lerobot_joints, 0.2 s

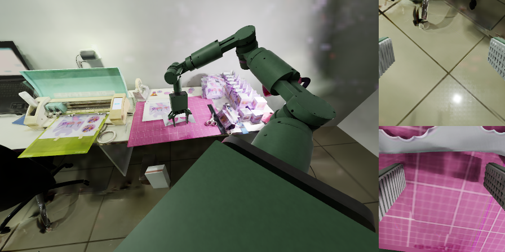R joints 11 53 143 78 108 -63 -118, 531 -457 10, -2 2 -100, -48 -88 0, 75. L joints -79 -88 105 -100 18 46 -21, 605 435 -214, 72 2 -69, 0 -100 -3, 85. Torso joints 0. Base. Head -49 46. Camera 92 -42 581, 47 -54 -70, -76 -65 -1
{"right_j1.pos": 10.6, "right_j2.pos": 52.7, "right_j3.pos": 142.8, "right_j4.pos": 78.4, "right_j5.pos": 107.8, "right_j6.pos": -62.9, "right_j7.pos": -118.1, "right_grip.pos": 88, "left_j1.pos": -79.1, "left_j2.pos": -88.3, "left_j3.pos": 104.7, "left_j4.pos": -100.2, "left_j5.pos": 17.8, "left_j6.pos": 45.7, "left_j7.pos": -21.2, "left_grip.pos": 100, "t1.pos": 0.1, "forward.pos": 0.0, "left.pos": 0.0, "turn_left.pos": 0.0, "pan.pos": -48.9, "tilt.pos": 45.7}

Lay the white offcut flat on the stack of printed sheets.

{"right_j1.pos": 10.2, "right_j2.pos": 52.8, "right_j3.pos": 142.8, "right_j4.pos": 78.0, "right_j5.pos": 107.7, "right_j6.pos": -62.6, "right_j7.pos": -118.1, "right_grip.pos": 90, "left_j1.pos": -79.1, "left_j2.pos": -88.3, "left_j3.pos": 104.7, "left_j4.pos": -100.2, "left_j5.pos": 17.8, "left_j6.pos": 45.7, "left_j7.pos": -21.2, "left_grip.pos": 100, "t1.pos": 0.1, "forward.pos": 0.0, "left.pos": 0.0, "turn_left.pos": 0.0, "pan.pos": -48.8, "tilt.pos": 45.7}
